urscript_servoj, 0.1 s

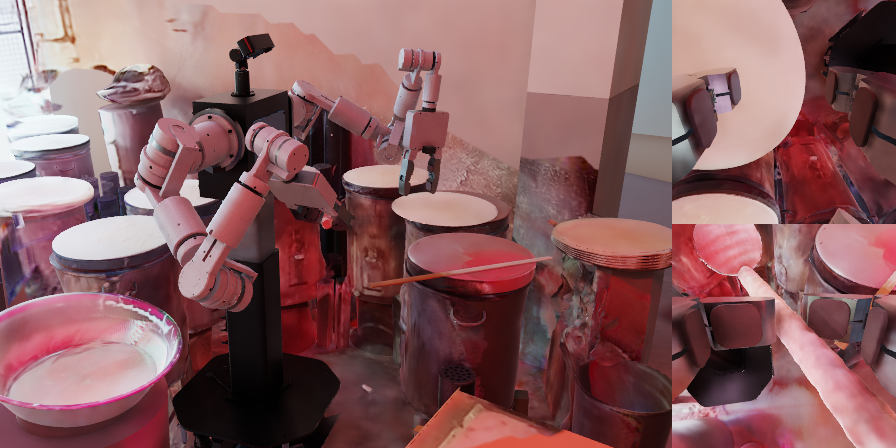R joints 150 -58 68 107 -85 100 -19, 331 -161 975, 9 72 -68, 99 -15 -3, 3. L joints -148 -74 112 -107 -70 148 -22, 439 432 913, -8 -4 -100, -67 -74 8, 102. Camera 897 -1674 1569, -32 88 -34, 94 34 0
servoj([2.6248, -1.0064, 1.1880, 1.8688, -1.4787, 1.7540, -0.3359]) # right
rq_move(247) # right
servoj([-2.5908, -1.2850, 1.9519, -1.8655, -1.2185, 2.5892, -0.3764]) # left
rq_move(0) # left

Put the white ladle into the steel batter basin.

servoj([2.6361, -0.9460, 1.2728, 1.8667, -1.3402, 1.8224, -0.4267]) # right
rq_move(255) # right
